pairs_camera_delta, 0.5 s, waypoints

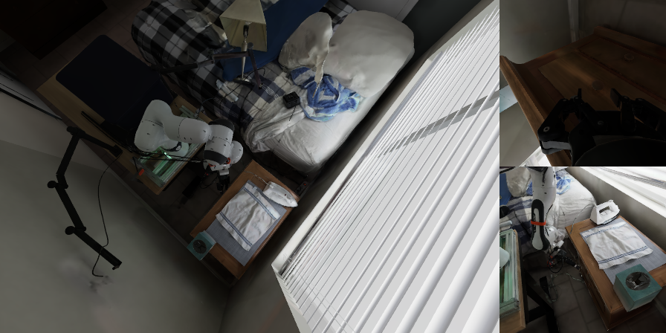R -189 185 1482, 5 92 39, 44 -37 82, 64. Camera 1624, 0 -24 -97

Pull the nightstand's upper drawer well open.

position x=+13 y=+54 z=+37 rotation rx=+1.5 ry=+1.4 rz=-0.4 grip=+1
